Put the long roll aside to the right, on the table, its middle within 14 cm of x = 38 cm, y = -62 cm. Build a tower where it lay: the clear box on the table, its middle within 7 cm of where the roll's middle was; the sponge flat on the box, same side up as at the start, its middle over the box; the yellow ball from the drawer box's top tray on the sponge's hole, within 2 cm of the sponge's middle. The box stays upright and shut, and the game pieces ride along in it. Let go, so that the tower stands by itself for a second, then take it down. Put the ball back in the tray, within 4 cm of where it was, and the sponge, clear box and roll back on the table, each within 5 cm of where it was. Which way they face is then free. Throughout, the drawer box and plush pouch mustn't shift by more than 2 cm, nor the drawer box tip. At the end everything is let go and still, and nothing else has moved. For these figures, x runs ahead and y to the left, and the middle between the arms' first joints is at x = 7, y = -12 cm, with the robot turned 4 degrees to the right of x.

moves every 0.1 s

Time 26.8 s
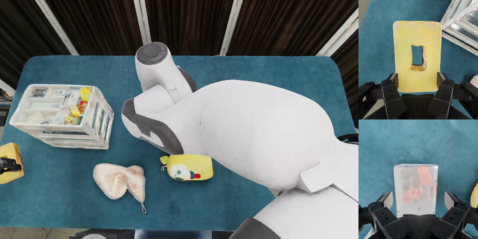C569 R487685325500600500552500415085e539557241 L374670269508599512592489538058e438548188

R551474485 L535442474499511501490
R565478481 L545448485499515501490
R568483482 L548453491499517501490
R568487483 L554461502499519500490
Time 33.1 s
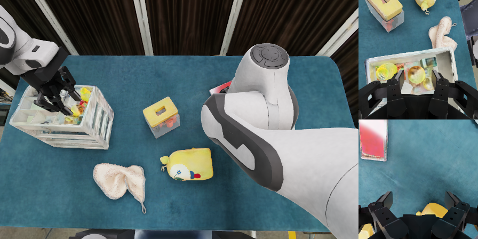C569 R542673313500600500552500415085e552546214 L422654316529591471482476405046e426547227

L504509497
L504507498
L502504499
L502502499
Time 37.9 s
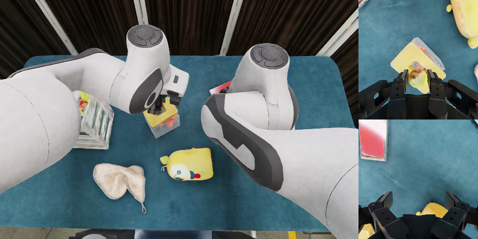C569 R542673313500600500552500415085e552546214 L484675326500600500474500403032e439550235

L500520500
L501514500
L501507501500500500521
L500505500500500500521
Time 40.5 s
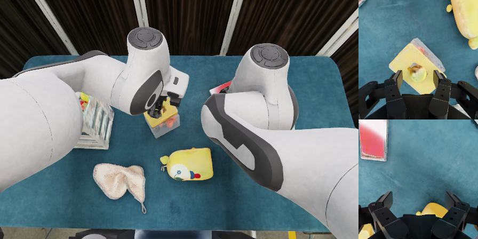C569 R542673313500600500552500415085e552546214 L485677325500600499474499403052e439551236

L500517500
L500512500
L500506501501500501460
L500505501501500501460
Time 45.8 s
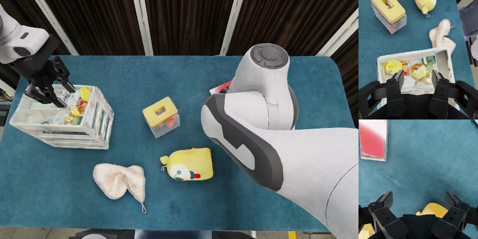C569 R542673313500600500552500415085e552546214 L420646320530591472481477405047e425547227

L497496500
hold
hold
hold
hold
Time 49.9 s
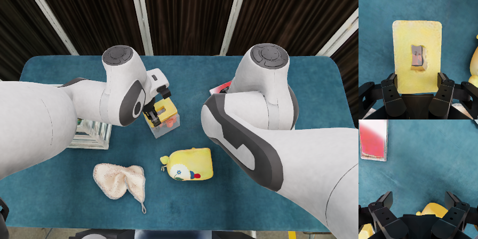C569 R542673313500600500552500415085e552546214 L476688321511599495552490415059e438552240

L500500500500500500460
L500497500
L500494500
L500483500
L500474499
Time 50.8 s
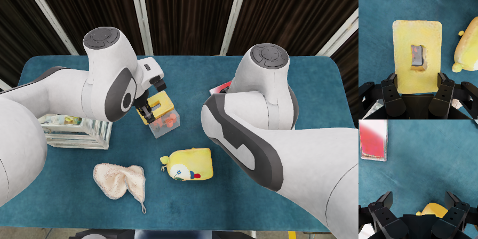C569 R542673313500600500552500415085e552546214 L474669317510599495552491415059e436546223

L498496495
L499500498
hold
hold
L498494496
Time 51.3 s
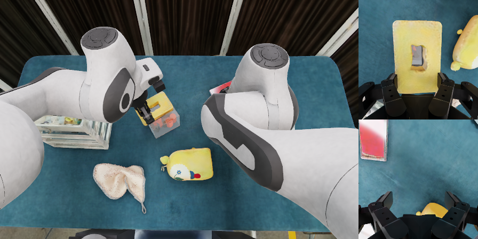C569 R542673313500600500552500415085e552546214 L473668316511599495552490415059e436546220

L495488492
R493499501 L487473481
R485498503 L481464473
R465501507 L471457463500495499490
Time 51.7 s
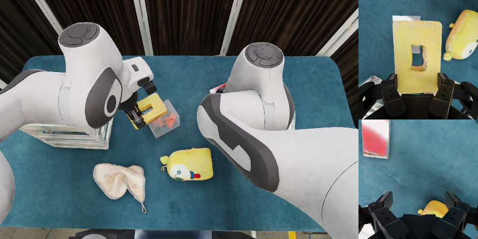C569 R537672314500600500552500415085e551546216 L468657309511599495553490416059e435545206

R451505511 L465457459500489499490
R437510515 L458463456500483500490
R433511518 L456466456500480500490
R431512518 L452474457500477500490
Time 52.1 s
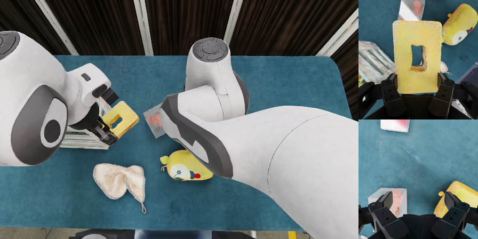C569 R511676319499600500552500415085e547549226 L450641291512599499573490433059e434551176

R431513517 L447479458500474500490
R439513515 L443488460499473500490
R447512514 L441493462499472500490
R466509510 L438502466500472500490
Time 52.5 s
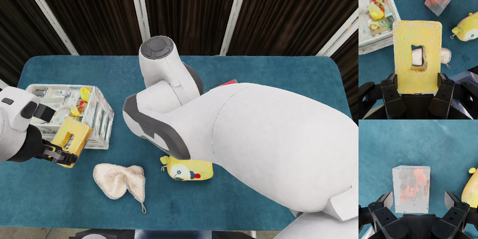C569 R487681324499600500552500415085e540555238 L427636275513599503594489468059e442563157

R479507506 L437508470500472501490
R494504502 L437518475500472501490
R498501501 L437523481500473501490
L438532489500475500490
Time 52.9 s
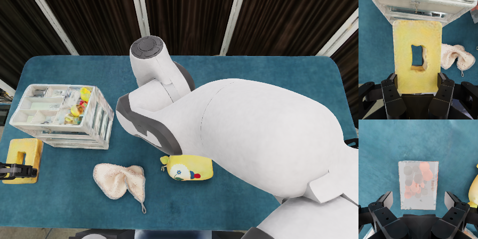C569 R483682325500600500552500415085e538557241 L401644265510599508599489509059e454566158

L440537494500477500490
L444544503500480500490
L448547508500482501490
L456553516499489500490
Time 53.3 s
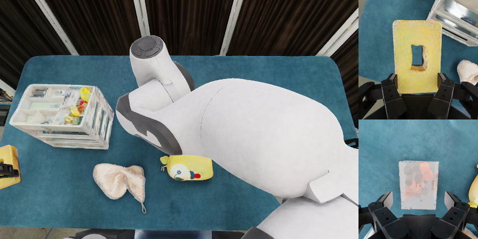C569 R483682325500600500552500415085e538557241 L378662266507599511592489537059e447553179

L461555522499495501490
L473557530
L482558533
L494558529
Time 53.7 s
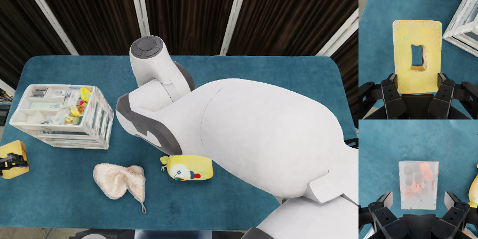C569 R483682325500600500552500415085e538557241 L368687277506599509591490539059e424545209

L499556524
L502543513
L500532506
L498518502
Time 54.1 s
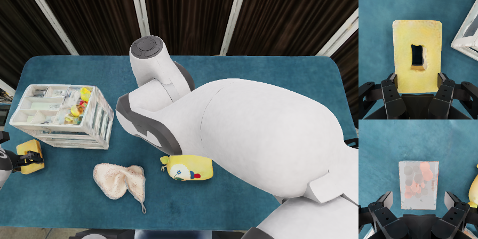C569 R483682325500600500552500415085e538557241 L369704281506599510591490539058e414550231

L499513501
L500508502501500500527
L500506501501500500527
L499503500501500500527
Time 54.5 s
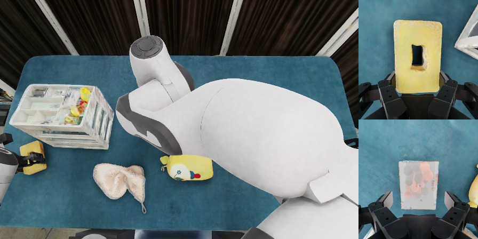C569 R483682325500600500552500415085e538557241 L369707281507599510591490539070e412551235

L499501501500500500519
L499500501500500500511
hold
L500498500
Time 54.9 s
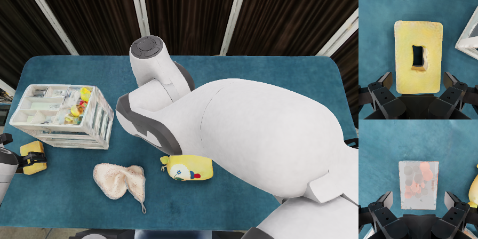C569 R483682325500600500552500415085e538557241 L368707281506599511591490539085e412551234

L500496500
L500489500
L501485500
L502474499
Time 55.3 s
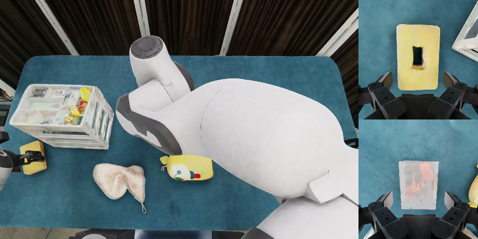C569 R483682325500600500552500415085e538557241 L368702282506599511591490539085e414549229

L502467499
L501460499
L501460498
L500473498
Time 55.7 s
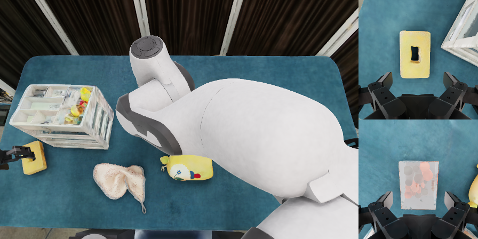C569 R483682325500600500552500415085e538557241 L368687282507599511591490539085e420545214

L501484498
L501496499
L501498499
hold
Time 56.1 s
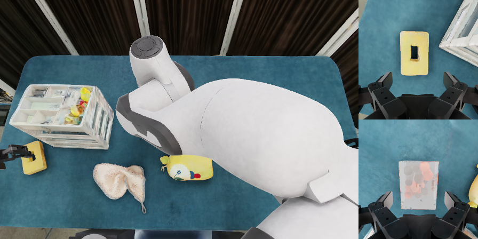C569 R483682325500600500552500415085e538557241 L369685282507599511591490539085e422545210

hold
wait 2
R500508500
R501515500
R501526500
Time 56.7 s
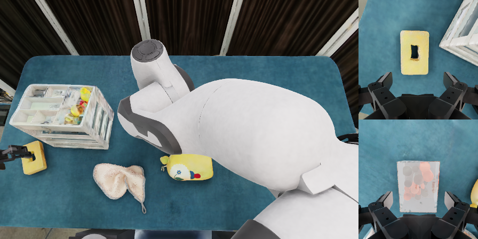C569 R483686325500600499552500415085e537558243 L369684281507599511591490539085e422545210

R501529501
R500524501
R500518501
R501510501
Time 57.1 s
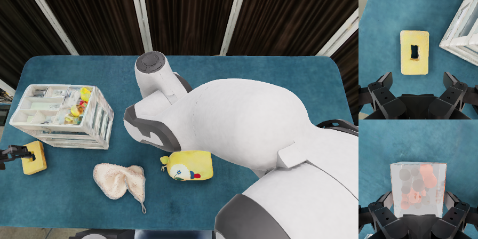C569 R484696325500600499552500415085e536562248 L369684281507599511591490539085e422545210

R501509501
R500506501500500499460
R500504501500500499460
R500501501500500500460
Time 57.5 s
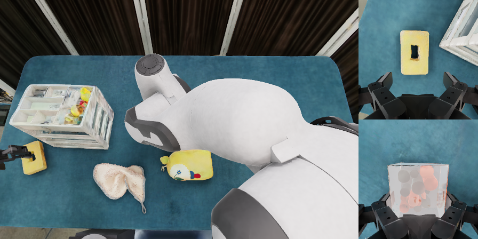C569 R484698325500600500552500415079e535563249 L369684281507599511591490539085e422545210

R501501501500500500460
R501501501500500500460
R501501501500500500460
R501499501
R501497501
R501490500
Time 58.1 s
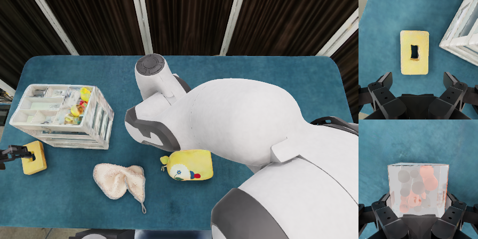C569 R484698325500600500552500415079e536562249 L369684281507599511591490539085e422545210

R500483500
R507475502
R514473504
R516480504
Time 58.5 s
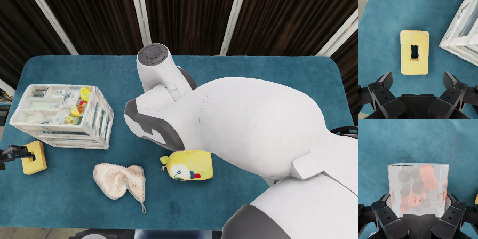C569 R487689327501600500552500415078e538559245 L369684281507599511591490539085e422545210

R511487502
R502495498
R500497498
R500498499
R500498499
R500498499
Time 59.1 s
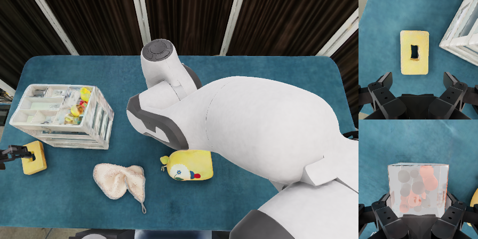C569 R489687327500600500552500415078e539558244 L369684281507599511591490539085e422545210

R500498499
hold
hold
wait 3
R505496501
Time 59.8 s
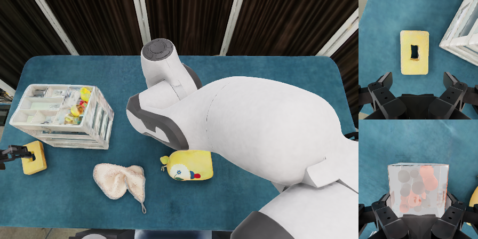C569 R489687327500600500552500415078e539557243 L369684281507599511591490539085e422545210

R511492502500499500490
R526483502500497500490
R536477502500495500490
R550473498500493500490
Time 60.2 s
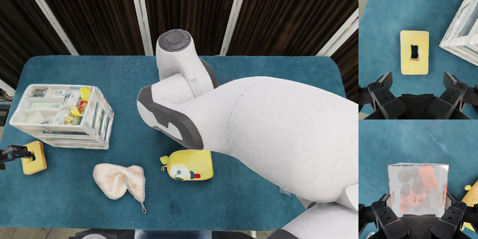C569 R501679329500600500557500418078e543554237 L369684281507599511591490539085e422545210

R557474496499492500490
R562478491499490500490
R563482490500489501490
R563487487500489501490
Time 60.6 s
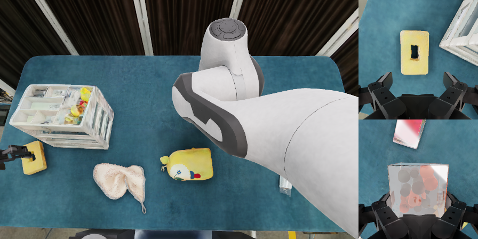C569 R527670326500600499569499427078e550548226 L369684281507599511591490539085e422545210

R563489486500488500490
R563493486500488500490
R563495486500488500490
R564499484500487501490
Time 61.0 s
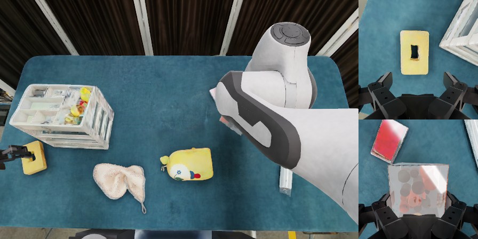C569 R554667320500600499581499441078e554546217 L369684281507599511591490539085e422545210

R564500485500486500490
R563503485501487500490
R563506485501487500490
R564509485500487500490
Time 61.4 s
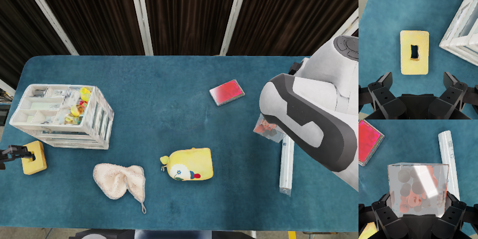C569 R581669313500600500591500458078e558546214 L369684281507599511591490539085e422545210

R565511486500487500490
R564514488500488499490
R563517488500488499490
R562519489500489500490
